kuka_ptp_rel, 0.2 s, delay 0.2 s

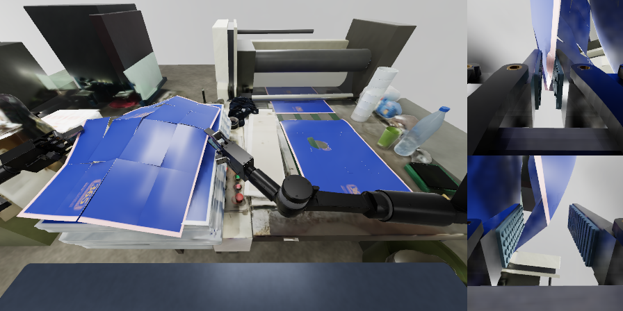R joints -23 63 -109 -28 44 -4, 569 88 292, 77 64 2, -12 11 99, 42. L joints 34 15 -46 -32 -93 49, 588 563 305, 60 -77 24, 41 3 -91, 9. Torso joints 297. Base. Camera 110 1 647, 71 0 -70, 0 -100 -1

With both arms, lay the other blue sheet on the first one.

R: PTP_REL {A1 -0.05, A2 0.64, A3 0.42, A4 0.00, A5 0.35, A6 -0.12}
R: GRIP(0.0)
L: GRIP(0.0)
